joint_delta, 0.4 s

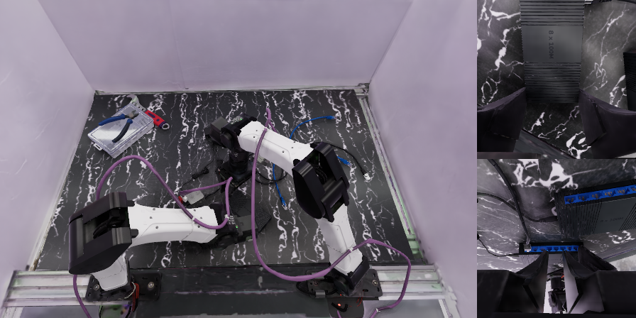R joints 42 125 105 -74 -10 92, 257 17 67, -17 8 -98, -75 -66 8, 20. L joints -73 101 61 -64 -34 -111, 139 78 28, 48 34 -81, 57 -82 -1, 65. Camera -117 -14 843, 53 -1 -84, -2 -100 0

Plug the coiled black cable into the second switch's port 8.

R456436432521530214501 L500503500504505497475
